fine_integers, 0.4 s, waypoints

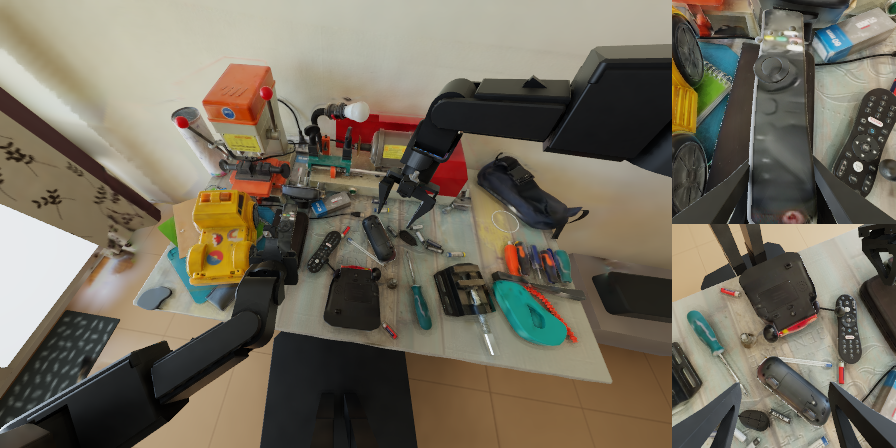R 462 -108 197, -49 30 -82, 53 85 0, 65. L 418 154 76, 72 -2 -70, -2 -100 1, 40. Base. Camera 216 25 594, 49 -1 -87, 0 -100 1
46227,-10785,19719,-7036,-24459,-2189,6533,41830,15366,7619,28805,-252,12154,4000,0,0,0

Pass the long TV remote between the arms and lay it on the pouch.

45983,-10946,19519,-7043,-24375,-2075,6608,41577,15838,6058,28806,-205,12116,2958,0,0,1
